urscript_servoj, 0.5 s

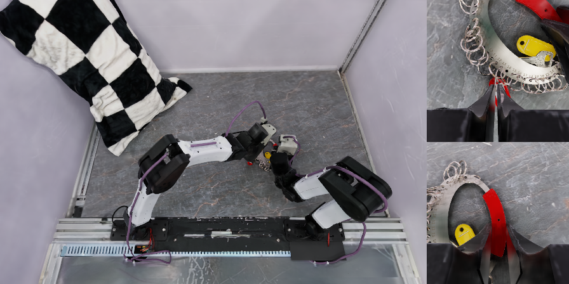R joints 36 87 11 45 40 20, 290 -213 19, 91 -12 -40, -13 -99 -1, 18. L joints -57 120 83 -14 -8 -8, 286 -112 33, 44 -45 -78, -72 -69 -1, 1. Camera -167 14 956, 48 3 -88, 1 -100 -3
servoj([0.6244, 1.5110, 0.1884, 0.7845, 0.6908, 0.3573]) # right
rq_move(203) # right
servoj([-1.0010, 2.0905, 1.4421, -0.2529, -0.1351, -0.1435]) # left
rq_move(251) # left

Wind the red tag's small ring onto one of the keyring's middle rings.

servoj([0.6211, 1.5280, 0.1896, 0.7772, 0.6652, 0.3599]) # right
rq_move(255) # right
servoj([-1.0344, 2.0165, 1.1976, 0.1075, -0.1870, -0.1403]) # left
rq_move(255) # left
